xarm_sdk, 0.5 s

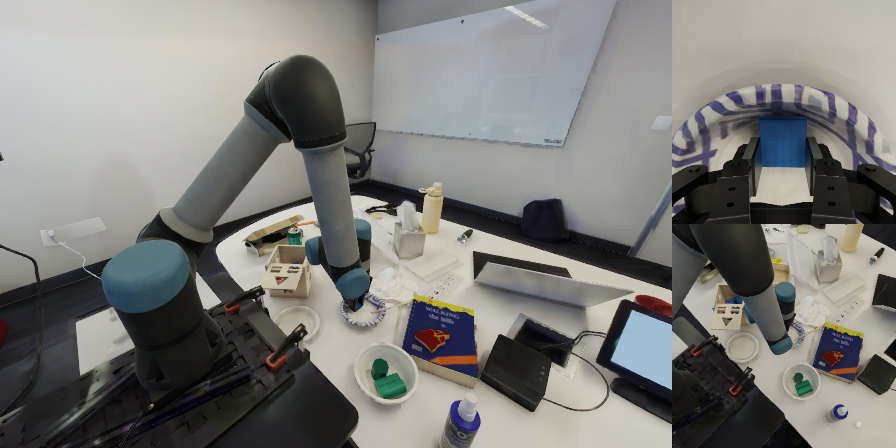R 484 -47 32, 1 0 -100, 100 1 1, 27. Camera -24 -466 663, 63 63 -45, 70 -71 -2
arm.set_servo_cartesian([483.8, -46.9, 32.4, 179.6, 0.0, 90.8])
arm.set_gripper_position(271)

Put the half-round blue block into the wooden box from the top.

arm.set_servo_cartesian([483.0, -46.6, 66.4, 179.6, 0.0, 90.8])
arm.set_gripper_position(3)
